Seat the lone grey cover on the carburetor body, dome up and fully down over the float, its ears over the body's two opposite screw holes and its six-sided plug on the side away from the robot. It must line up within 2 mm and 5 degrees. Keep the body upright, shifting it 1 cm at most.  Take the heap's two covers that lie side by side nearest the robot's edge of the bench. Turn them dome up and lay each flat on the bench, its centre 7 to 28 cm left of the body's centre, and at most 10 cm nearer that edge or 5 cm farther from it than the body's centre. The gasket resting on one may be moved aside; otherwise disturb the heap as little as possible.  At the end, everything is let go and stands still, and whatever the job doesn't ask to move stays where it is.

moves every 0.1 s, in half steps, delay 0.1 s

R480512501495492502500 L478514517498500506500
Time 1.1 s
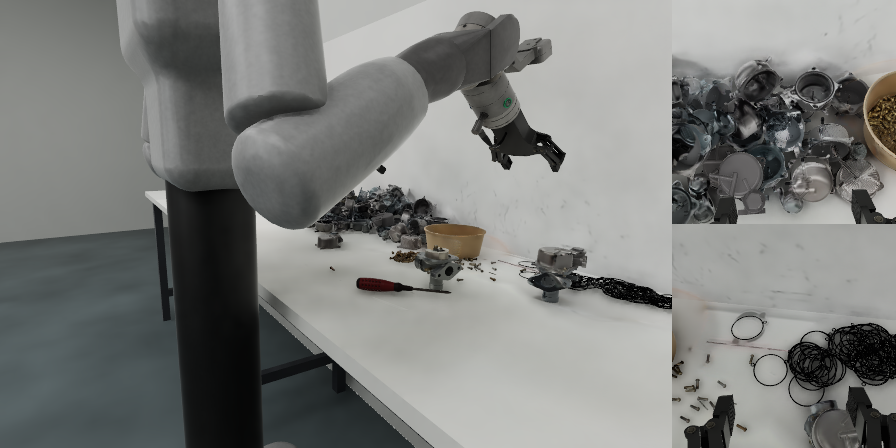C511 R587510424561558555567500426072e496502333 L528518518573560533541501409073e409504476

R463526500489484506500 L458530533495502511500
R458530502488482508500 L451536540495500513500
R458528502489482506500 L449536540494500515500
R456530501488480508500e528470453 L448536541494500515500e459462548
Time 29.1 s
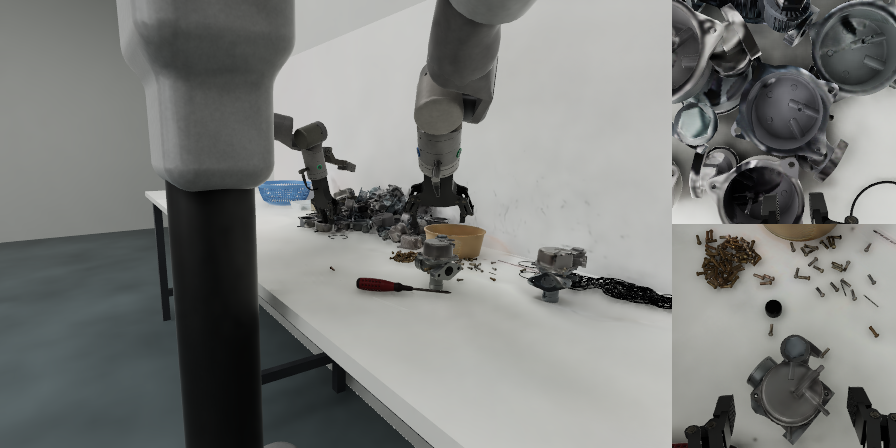C511 R549533426519570569596500473072e532454306 L497559547520595525571504429020e410480511

L502516501e503492508
L498510504
L502506501502502501488
L505502498500502500488
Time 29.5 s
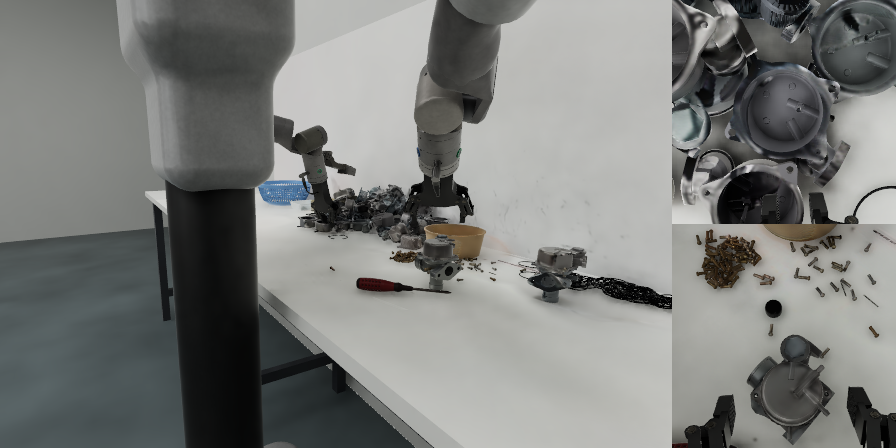C511 R549533426519570569596500473072e532454306 L497561547520595525570504429017e410480511

L506500496500500500485
L503500499500500500492
L503500499500500500495
L502500501500500500495
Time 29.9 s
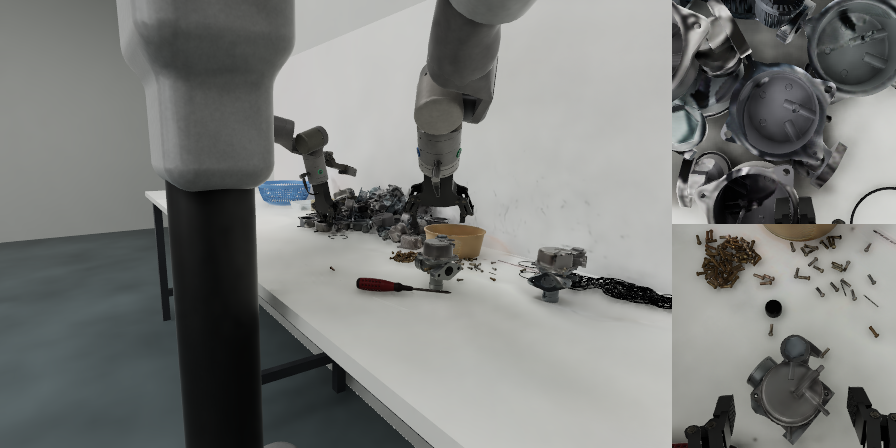C511 R549533426519570569596500473072e533454306 L497561547519595525570505429005e410480511

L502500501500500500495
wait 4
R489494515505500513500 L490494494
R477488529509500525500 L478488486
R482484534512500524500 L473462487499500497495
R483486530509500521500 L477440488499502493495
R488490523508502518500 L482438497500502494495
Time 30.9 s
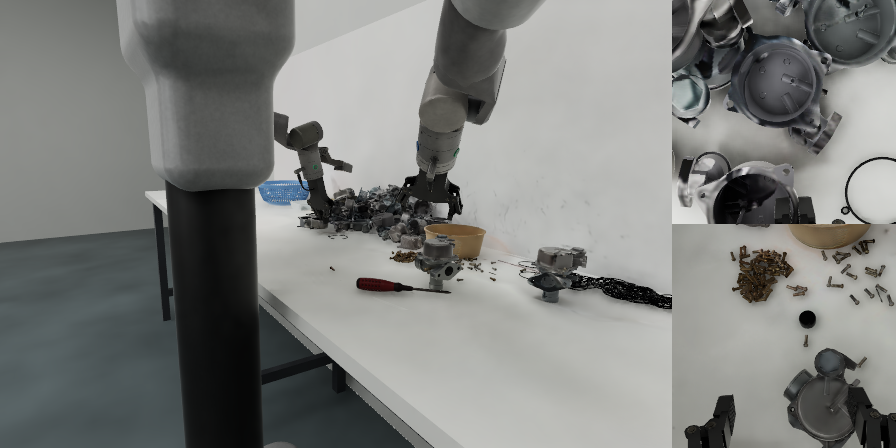C511 R544531431508568573595517474072e533455308 L494556544521595524570502429005e406476512

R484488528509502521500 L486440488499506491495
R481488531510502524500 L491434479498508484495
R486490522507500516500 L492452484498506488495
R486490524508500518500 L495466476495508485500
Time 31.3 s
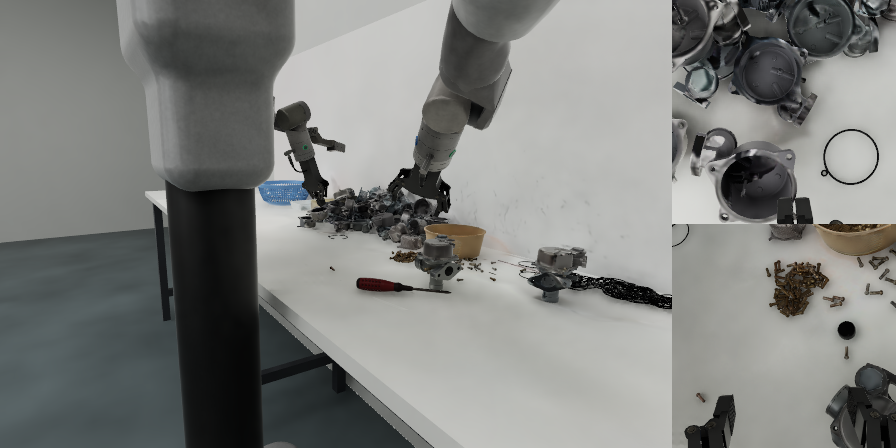C511 R540528436499564577591533475072e534458310 L492544541530593521567495426001e397463515

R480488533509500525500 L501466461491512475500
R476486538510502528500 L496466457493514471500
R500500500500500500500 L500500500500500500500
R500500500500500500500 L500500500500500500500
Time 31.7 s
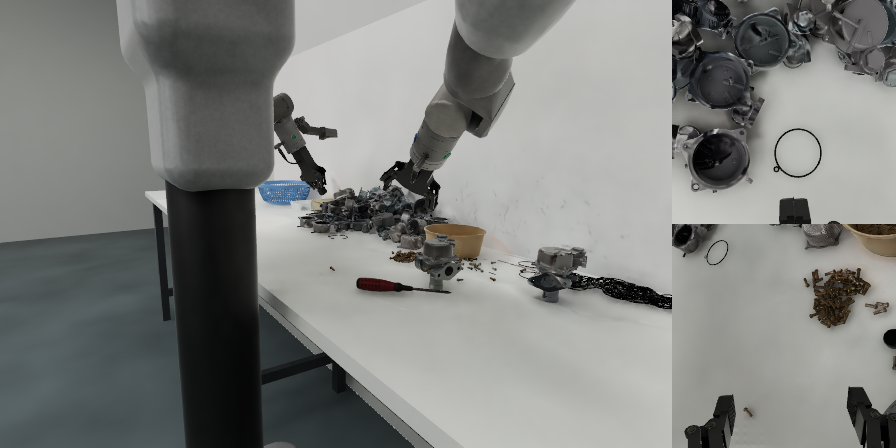C511 R537526442490559580585546476072e535461312 L493537535545588515561482423000e391443517

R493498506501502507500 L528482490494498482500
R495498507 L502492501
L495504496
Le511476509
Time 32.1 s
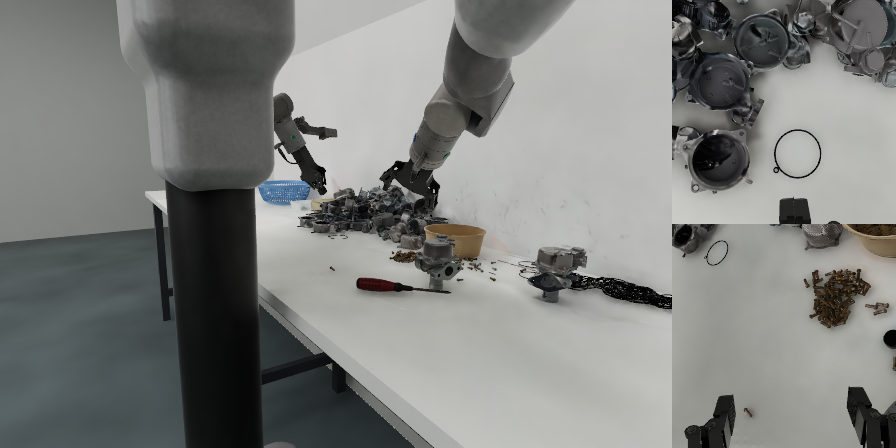C511 R536526442490559580585548476072e535461312 L494536535549586514560478423000e390445517

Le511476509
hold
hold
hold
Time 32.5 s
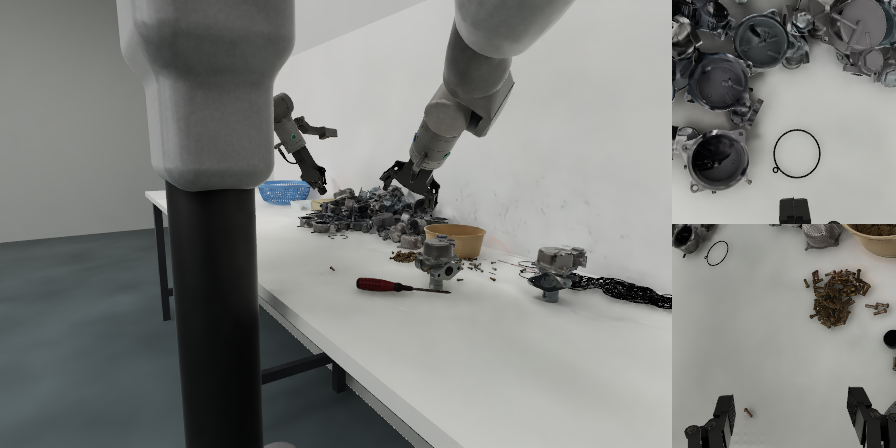C511 R536526442490559580585548476072e535461312 L494536534549586514560478423000e391443517

hold
hold
hold
hold
